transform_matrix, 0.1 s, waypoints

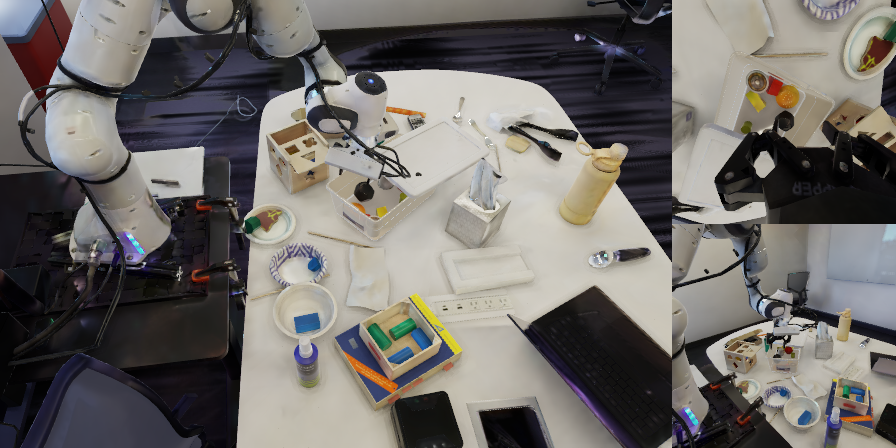R 538 155 149, -4 15 -99, -87 47 11, 76. Camera 353 -753 1087, 9 62 -78, 99 -14 0
matrix: -0.483 -0.874 -0.041 0.538 -0.869 0.473 0.148 0.155 -0.109 0.107 -0.988 0.149; gripper: 0.076

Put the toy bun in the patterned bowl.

matrix: -0.466 -0.884 -0.041 0.543 -0.878 0.456 0.149 0.146 -0.113 0.106 -0.988 0.143
